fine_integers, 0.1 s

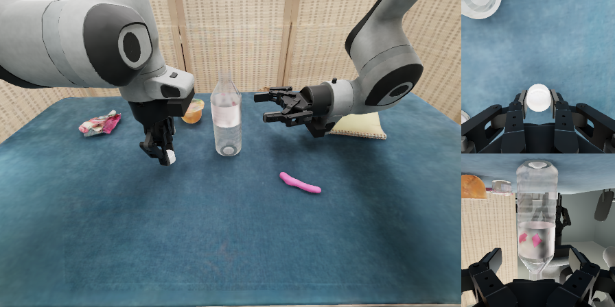R 532 -80 126, -14 99 -1, -99 -14 -1, 85. L 454 146 52, -1 0 -100, -100 8 1, 29. Camera 93 -17 375, 74 2 -67, 0 -100 -3
53153,-8039,12602,-13225,11391,12974,8498,45411,14570,5244,21225,-23113,-126,2866

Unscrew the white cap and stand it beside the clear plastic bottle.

53154,-8393,12502,-13255,11395,13027,8500,45401,14550,4139,21201,-23098,-96,0
